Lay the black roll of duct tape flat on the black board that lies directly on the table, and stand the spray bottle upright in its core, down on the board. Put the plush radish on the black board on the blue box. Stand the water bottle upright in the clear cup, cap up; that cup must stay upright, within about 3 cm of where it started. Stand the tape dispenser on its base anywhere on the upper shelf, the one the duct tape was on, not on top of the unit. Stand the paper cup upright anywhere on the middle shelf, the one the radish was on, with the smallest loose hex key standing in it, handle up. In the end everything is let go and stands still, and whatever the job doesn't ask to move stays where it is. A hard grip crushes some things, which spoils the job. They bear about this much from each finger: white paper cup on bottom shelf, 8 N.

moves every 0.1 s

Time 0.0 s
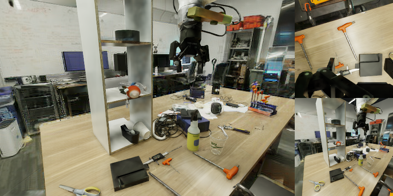C517 R539520375500596473407491466080e604452293

R487484517506501501472
R475467533511502502472
R464450549516501503475
R458439558518501503484
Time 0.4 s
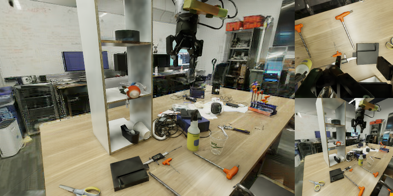C517 R533512383496598483407490465056e602452295

R455436562519500504493
R454436565519500504500
R453436566519500504500
R453436567519500504500
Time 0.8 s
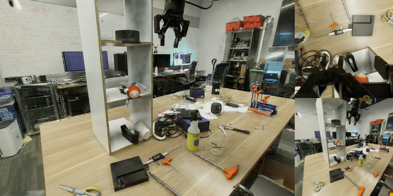C517 R521493399490599502408491462052e596452302

R453437567520500504500
R453437568521500505500
R454439568523500506500
R454439569524500506500
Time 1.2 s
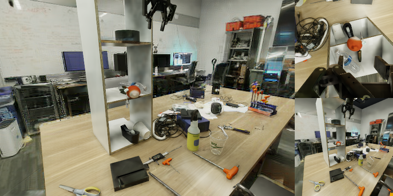C517 R509476417483596524409494460052e588455312

R455440569527500507500
R456441568528500508500
R459446563527500507500
R464451556525500507500
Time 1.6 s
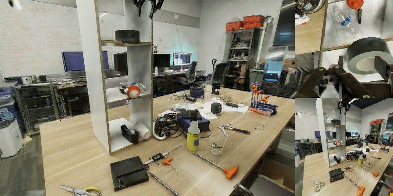C517 R497460436475584548410498457052e582458319

R474466539517501505500
R484479524510501503500
R492488512505501501500
R495491507503501500500
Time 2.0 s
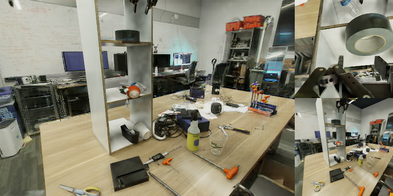C517 R492455442473578556410499457052e579460323

R497492505503501500500
R497493504
R497496503
R498498503
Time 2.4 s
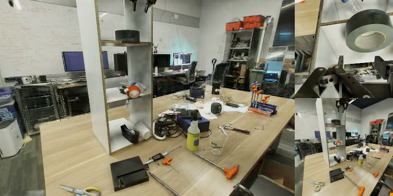C517 R492453443473577558409500457052e578460324

R499500502
hold
hold
hold
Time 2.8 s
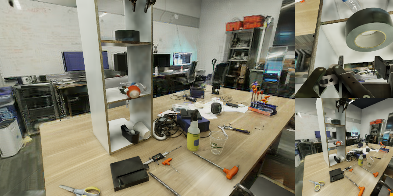C517 R491453444473577558409500458052e578461324

hold
R500503501
R499507503
R496517508
R494527513
R491540518499501500500
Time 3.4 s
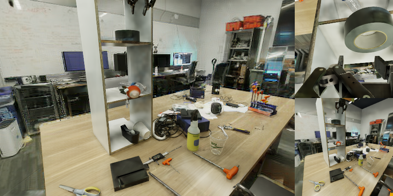C517 R490455445473576559409500457052e577461325

R491548522
R493548523
R495544523
R497537521
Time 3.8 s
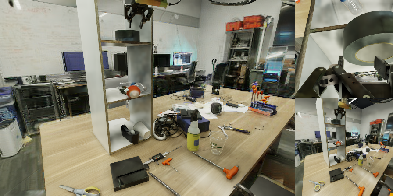C517 R485470453473577558409500458052e575464328

R498531520
R499524516
R500519513
R502512508
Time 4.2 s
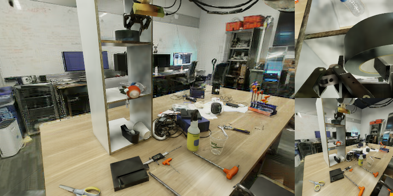C517 R483478458473577558409500458052e573466331

R504506504
R505502502500501500460
R505500501500501500460
R505501501500501500460
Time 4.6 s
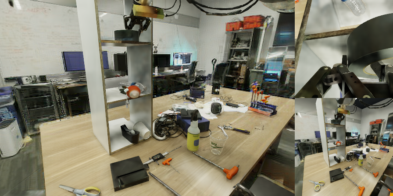C517 R483478459473577558409500458041e573466331

R504501500500501500460
R504501499500501500467
R504501499500501500468
R504501499500501500468
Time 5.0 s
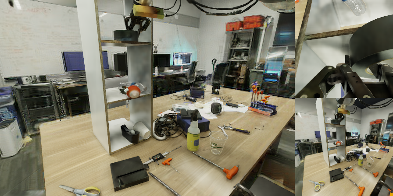C517 R483478459473577559409500459032e573466331

R503501499
R503501499
R503501499
R503501498
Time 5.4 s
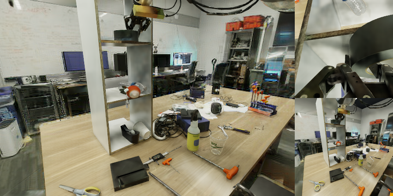C517 R483478459474576559409500459032e573466331

R503501498
R502501498
R501501499
R500501499
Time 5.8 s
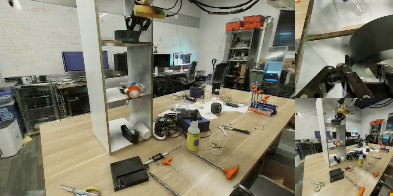C517 R484478459474576559409500460032e574465331

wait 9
R501498496
R503494493
R509488482499498499490
R515481471498496499490
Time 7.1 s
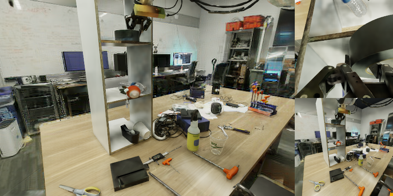C517 R485478457475577558409500460032e575464329

R522483448496488497490
R526485429494481496490
R521505422493477496490
R516524422492477496490
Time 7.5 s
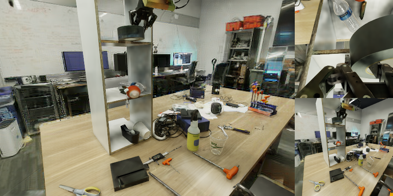C517 R491477444472582551414502449032e581458320

R505553434493480496490
R497577445493483495490
R489592455494485496490
R485591464496487497490
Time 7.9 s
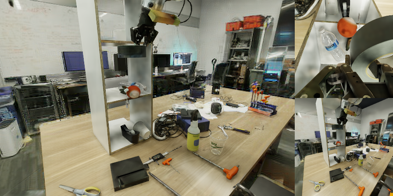C517 R492502425473589535424503435031e588454310

R484584468497488499490
R484577470498489500490
R483573474499490501490
R482572478499491501490
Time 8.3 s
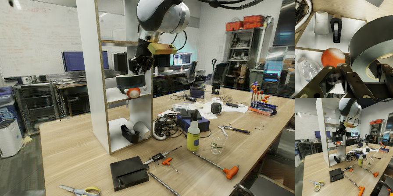C517 R490532414475593528431503428031e587454310

R481573483499492501490
R480575487499493502490
R479576491499494502490
R479576493499494503490
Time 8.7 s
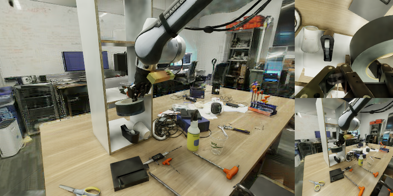C517 R489559407477595522435503424031e582457315

R478576495499495503490
R477576496499495503490
R476577496499495502490
R475578497499495502490
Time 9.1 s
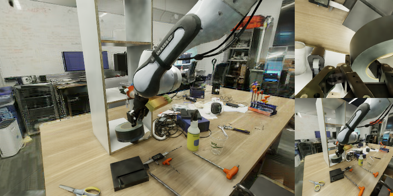C517 R487586402479596518438501421031e573462324

R476574498500496503490
R477571499501496503490
R479559501502497504490
R480549503503498504490
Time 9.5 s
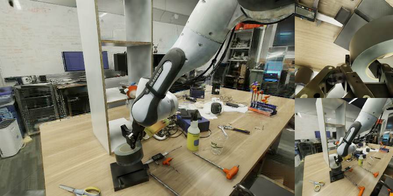C517 R486608397480597514440500420031e565471332

R481526508503498504490
R482508513504499504490
R482494517504499504490
R482488518504499504490
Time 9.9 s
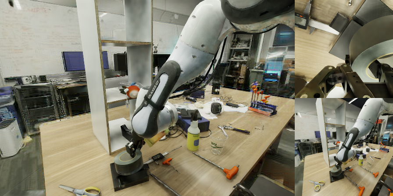C517 R486618395480597514441499419031e560475335

R483487517504499504490
R484489516504499504490
R487491513503500503490
R492496509
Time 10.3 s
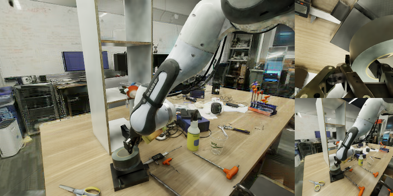C517 R482615398477596516441500419031e560475335

R496500505
R499502502
R500503500
hold
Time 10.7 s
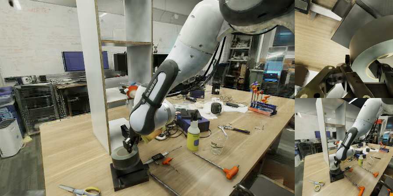C517 R481615399477596517441500419031e560476336

hold
hold
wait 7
R501506500505499504490
R503513500510499508490
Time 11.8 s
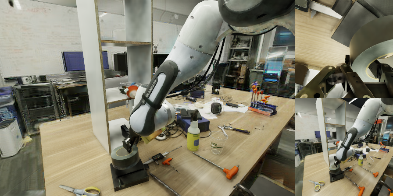C517 R481615400474595520441501419031e559477336

R505524498512498510490
R508533495512498509490
R507532495508498506490
R504527497504499503490
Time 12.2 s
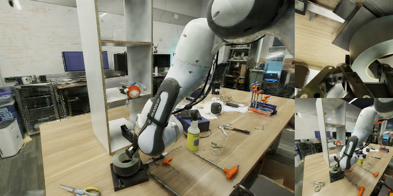C517 R482623399466589529442505419031e555482338

R501516499
R499506501
R499503501500499500521
R499503501500499500521
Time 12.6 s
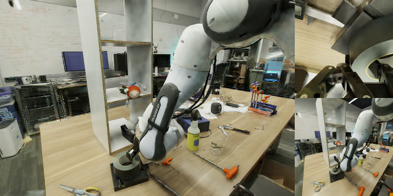C517 R482625399465589530442505419034e554484339

R500503501500500500521
R501504500500500500515
R502505499500500500506
R502505499
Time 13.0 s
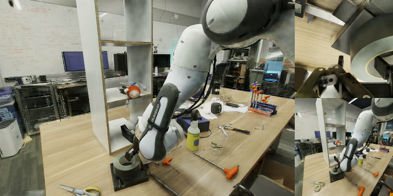C517 R482625400465589530442505418052e554484340

R502504499
R501502500
hold
hold
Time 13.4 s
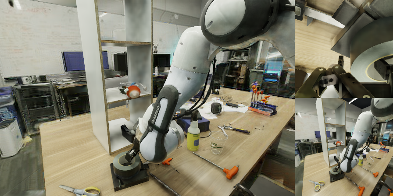C517 R482626400465589530442505418052e554484340

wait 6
R502495498
R504490496
R508478493
R513467490
R513461503500503502500
R511460516500505503500
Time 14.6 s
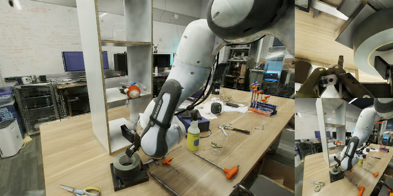C517 R483619402463587533442506419052e557481339

R505466541501508506500
R498474559502510507500
R494479573502512509500
R490483581503512510500
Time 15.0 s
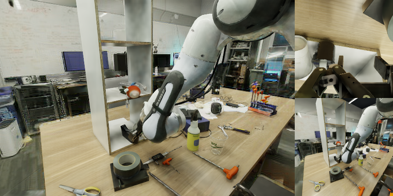C517 R484609421460582541434505425052e562480343

R491488575503510511528
R493492568504508512528
R493497544502505509526
R492501523501503507517
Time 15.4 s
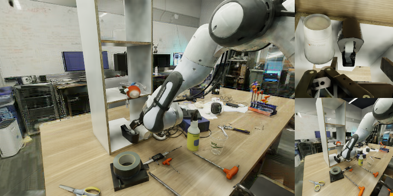C517 R485605440457577548428503431075e565486350

R490503507499502504509
R488502499499501503500
R489500497
R491500497
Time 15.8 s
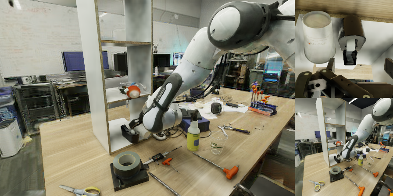C517 R484605441456576548427501431080e565487352

R494501498
R497501499
hold
hold
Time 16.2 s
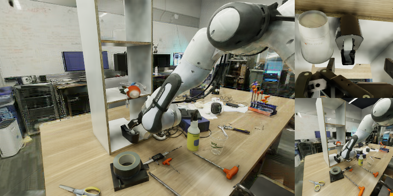C517 R483605441455576548427500432080e565488353

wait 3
R499504502
R497508504
R492519510500498500500
R488529515500497500500
R485536519500496500500
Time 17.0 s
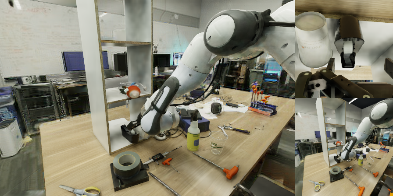C517 R481610443455576547427499432080e564493355

R483539522500495500500
R484536523501495499500
R484532523501496499500
R484528522501497499500
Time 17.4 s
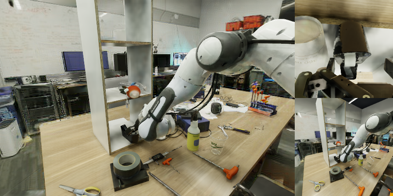C517 R476620448453575547428499430080e562504360

R483525520500497498500
R485523515500497498500
R486519512500497498500
R491513509501497498500
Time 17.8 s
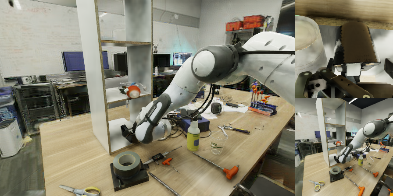C517 R473626452453575547428498431080e560511362

R494508506500497498500
R497504503500497497460
R498502502500496497460
R499501501500496497460
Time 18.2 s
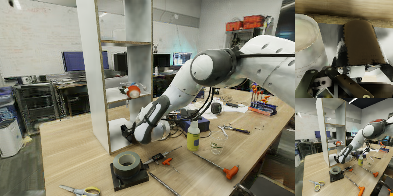C517 R472626453453574547428499430064e560513362

R499503499500497497460
R500504497499497498460
R500504497499498498460
R500504497499498498460
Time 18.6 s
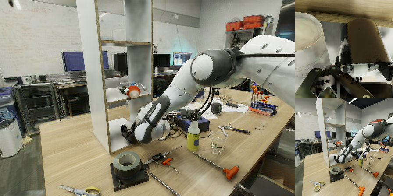C517 R472626453453575547429500429060e560513362

R500504497
R500504497
R500504497
R500504497
R500504497
R500504497
R500504497
R500504497
R500504497
R500504497
R500504497
R500504497
R500504497
R500504497
R500504497
R500504497
R500504497
R500501497
R501497496
R502487495
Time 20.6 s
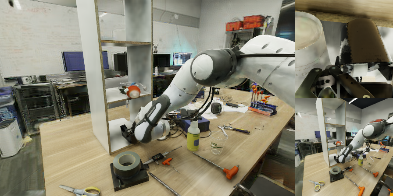C517 R472626453453575547430500429060e560513362

R503478493
R507465487
R511453482
R524442468500500499490
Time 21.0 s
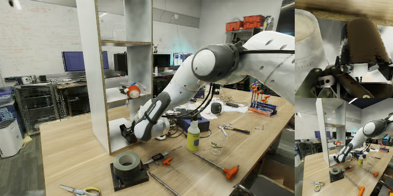C517 R471623451453576545431500428060e561508361

R536436456499500497490
R546431441499501497490
R553426431499502497490
R549415430499504498490
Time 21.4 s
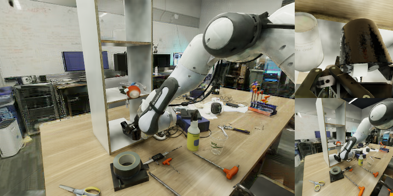C517 R478609437455579542433502425060e565490353

R544405432499505499490
R535395437500507501490
R530390440500508501490
R526388443500508502490
